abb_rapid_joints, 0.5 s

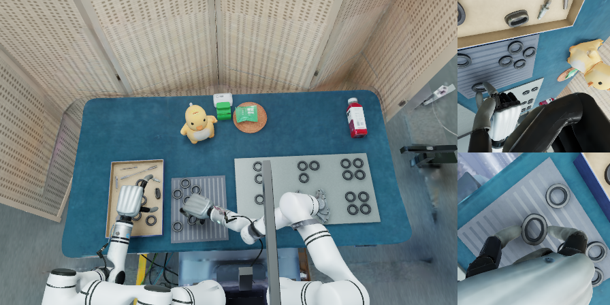R joints 94 -110 8 -81 -27 43 -37, 279 176 60, -21 15 -97, 58 81 0, 37, tips 23 97 117, 18 128 142, -2 80 88, -16 86 79, -35 85 78. L joints -13 -69 -3 -95 87 81 5, 360 317 178, 40 -61 -68, 90 12 42, 102, tips -9 63 143, -4 154 153, 10 74 84, 22 85 73, 39 88 65. Camera 58 49 1342, 36 -2 -93, -4 -100 0
T_ROB_R: MoveAbsJ [94.3,-109.8,7.6,-80.8,-27.2,43.3,-36.7], vmax, fine, tool0;
T_ROB_R: g_MoveTo 37.0;
T_ROB_R: Set_thumb [23.1,96.8,116.8];
T_ROB_R: Set_index [18.2,128.3,141.6];
T_ROB_R: Set_middle [-2.1,80.2,88.3];
T_ROB_R: Set_ring [-15.9,86.4,78.9];
T_ROB_R: Set_little [-35.0,85.4,77.6];
T_ROB_L: MoveAbsJ [-12.7,-69.4,-2.9,-95.2,87.4,80.7,5.1], vmax, fine, tool0;
T_ROB_L: g_MoveTo 101.9;
T_ROB_L: Set_thumb [-9.1,63.4,143.4];
T_ROB_L: Set_index [-4.0,154.0,153.1];
T_ROB_L: Set_middle [10.4,73.5,83.6];
T_ROB_L: Set_ring [21.7,85.3,73.0];
T_ROB_L: Set_little [38.6,87.9,65.4];

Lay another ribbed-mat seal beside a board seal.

T_ROB_R: MoveAbsJ [81.5,-97.1,3.5,-104.6,-17.9,68.0,-39.7], vmax, fine, tool0;
T_ROB_R: g_MoveTo 33.1;
T_ROB_L: g_MoveTo 102.0;
T_ROB_L: Set_thumb [-9.1,63.2,143.5];
